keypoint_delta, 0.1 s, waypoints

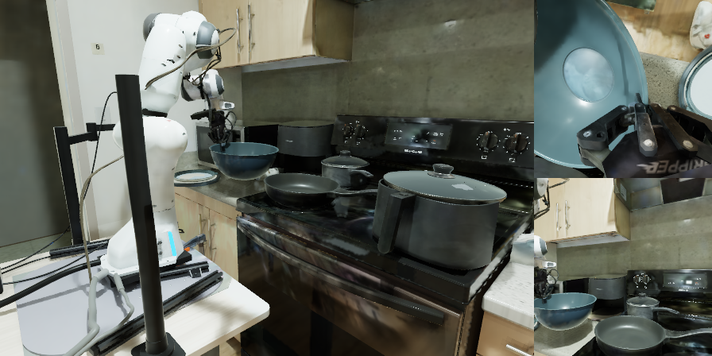R -206 216 1429, 14 98 -13, -78 19 59, 6. Camera 355, 0 24 97, 100 0 0

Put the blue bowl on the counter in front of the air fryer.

R508552504506497497515497491
